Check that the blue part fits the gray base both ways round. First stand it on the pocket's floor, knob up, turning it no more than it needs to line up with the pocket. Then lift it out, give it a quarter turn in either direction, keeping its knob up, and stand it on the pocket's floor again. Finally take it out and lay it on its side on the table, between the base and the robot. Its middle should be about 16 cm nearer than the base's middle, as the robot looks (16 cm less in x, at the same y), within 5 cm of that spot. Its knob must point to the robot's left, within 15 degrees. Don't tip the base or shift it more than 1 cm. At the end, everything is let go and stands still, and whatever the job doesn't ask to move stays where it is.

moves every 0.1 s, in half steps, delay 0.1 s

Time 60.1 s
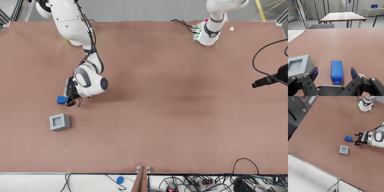C570 R365735335414551501501500600087e400619422

R500492504
R499494502
R498494499
R496496498
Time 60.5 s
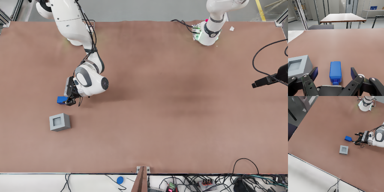C570 R366734337413550501501499600087e400619423

R497496497
R497498497
R497498497
R497498497
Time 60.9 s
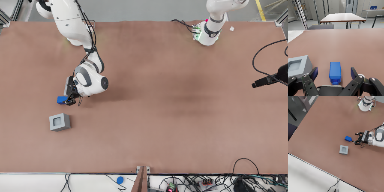C570 R366734337414550501501499600087e400618423

R498498495
R498498495
R498500495
R497500497
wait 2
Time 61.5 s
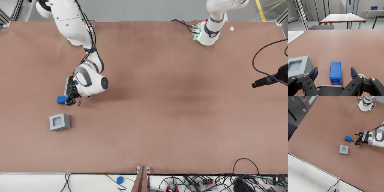C570 R365733336413550501501499600087e400618423

hold
hold
hold
hold
